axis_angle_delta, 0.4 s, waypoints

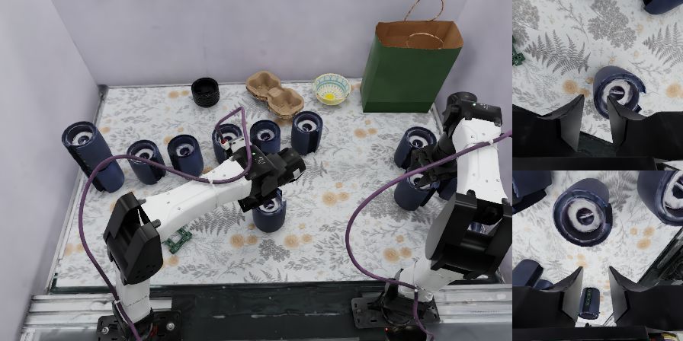R 273 -392 169, 11 -12 -99, -99 -14 -9, 35. L 260 17 146, 52 20 -83, 42 -91 4, 34. Camera -178 11 952, 54 -1 -84, -6 -100 -3

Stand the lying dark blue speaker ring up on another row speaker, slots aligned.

right position: -0.8 -1.0 0.2; rotation: 0.56 0.74 -0.38 2.5; gripper: 3.5
left gripper: 3.4
